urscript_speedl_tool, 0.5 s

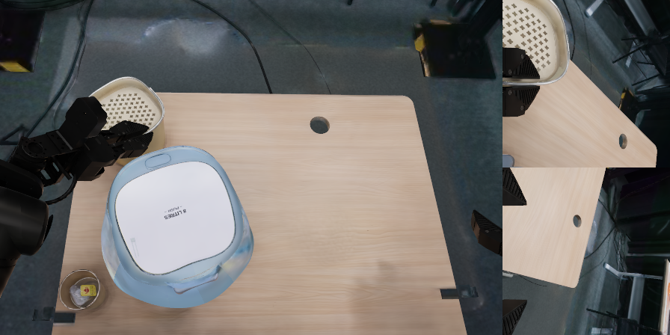R 455 643 244, -30 59 75, 93 -1 38, 108. L -164 730 394, 47 65 60, 64 21 -74, 9. Camera 855, 6 91 41, 100 -7 0

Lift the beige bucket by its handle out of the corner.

speedl(in_tool([0.000, 0.000, 0.000, 0.00, 0.00, 0.00]), a=5) # right
rq_move(0) # right
speedl(in_tool([0.038, -0.010, -0.034, 0.00, 0.00, 0.01]), a=5) # left
rq_move(255) # left
